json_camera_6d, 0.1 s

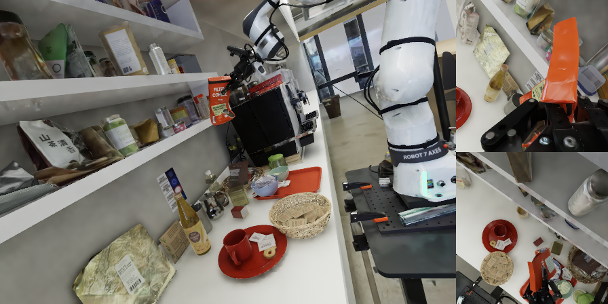R -30 -258 946, -70 71 -5, -53 -47 70, 18. Camera 530, -37 -91 -20
{"arm": {"position": [-0.030, -0.258, 0.946], "rotation": [-0.475, -0.522, -0.708, -0.531, -0.472, 0.704], "gripper": 0.018}}

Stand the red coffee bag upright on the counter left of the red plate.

{"arm": {"position": [-0.037, -0.243, 0.907], "rotation": [-0.447, -0.511, -0.734, -0.547, -0.494, 0.676], "gripper": 0.000}}
